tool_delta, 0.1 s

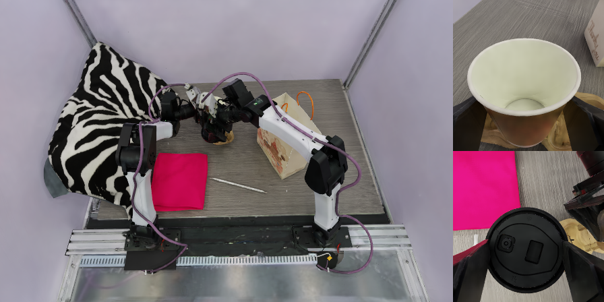R -76 738 516, -78 61 15, 14 -7 99, 72. L -86 829 678, 91 10 41, 42 -5 -91, 76. Camera 952, -3 87 50, 100 3 0

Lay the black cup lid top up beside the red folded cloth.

R489500517485505509494 L497472521517508504497
